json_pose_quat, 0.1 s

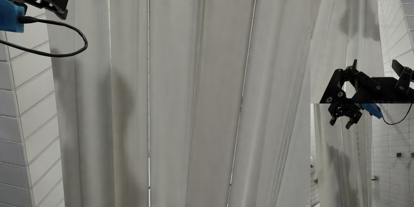R 457 289 992, 75 25 -61, -31 95 2, 85. Camera -18 -346 1156, 72 55 -43, 61 -80 0
{"arm": {"position": [0.457, 0.289, 0.992], "rotation": [0.433, -0.137, 0.888, 0.076], "gripper": 0.085}}

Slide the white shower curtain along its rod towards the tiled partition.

{"arm": {"position": [0.454, 0.290, 0.990], "rotation": [0.432, -0.153, 0.886, 0.074]}}
